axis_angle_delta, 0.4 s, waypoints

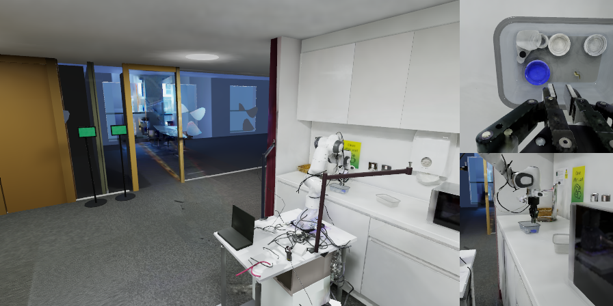R 548 139 64, 1 3 -100, -16 99 3, 17. Camera -1462 -1264 862, 47 85 -22, 87 -49 0

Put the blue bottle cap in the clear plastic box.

position: -0.6 -1.2 -2.9; rotation: -0.94 0.31 0.10 2.1; gripper: 1.7
